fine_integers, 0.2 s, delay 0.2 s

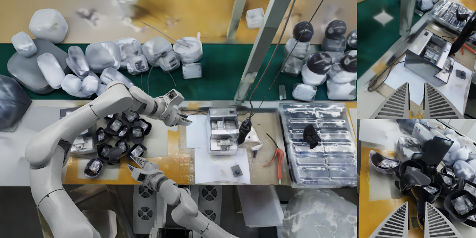R 370 221 66, 50 66 -56, 86 -34 37, 30. L 531 -26 211, 17 -56 -81, -82 -54 20, 29. Camera 73 -6 1263, 40 2 -92, 5 -100 0
37012,22068,6611,-20030,-16655,-13461,3022,53102,-2607,21147,23565,-11738,5811,2906

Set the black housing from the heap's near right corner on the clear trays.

38063,22824,5788,-20071,-16578,-13507,2971,53121,-2620,21155,23556,-11733,5817,3082
